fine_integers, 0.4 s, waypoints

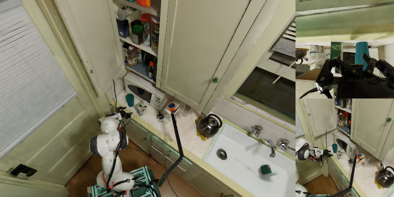R 597 -240 67, 41 -81 -43, 90 44 2, 89. Camera -208 -160 1372, 55 -19 -81, -33 -95 0
59698,-23988,6739,11055,17634,-6810,8860

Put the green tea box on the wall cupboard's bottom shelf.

54658,-26764,8441,12654,16979,-7917,8860
